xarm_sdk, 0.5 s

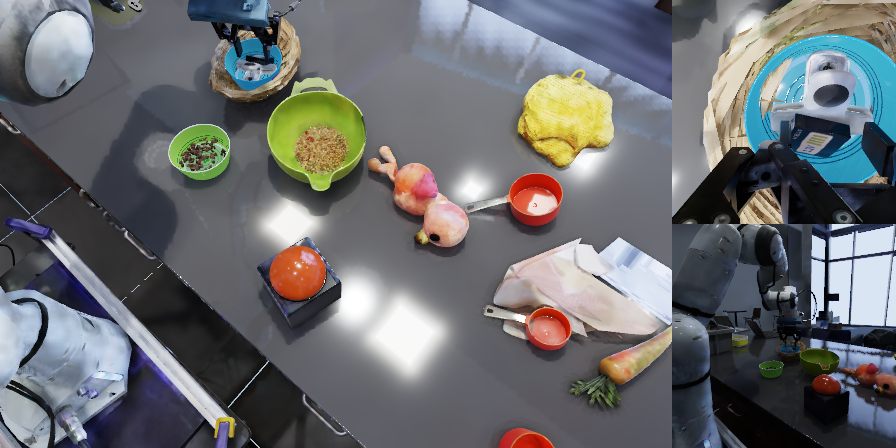R 620 171 83, 0 -1 -100, -50 87 -1, 57. Camera 172 -426 723, 34 29 -89, 63 -77 -1
arm.set_servo_cartesian([619.9, 170.9, 83.1, -179.5, 0.0, -150.0])
arm.set_gripper_position(549)

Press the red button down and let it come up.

arm.set_servo_cartesian([581.2, 121.5, 131.9, -180.0, -0.1, -150.1])
arm.set_gripper_position(1)
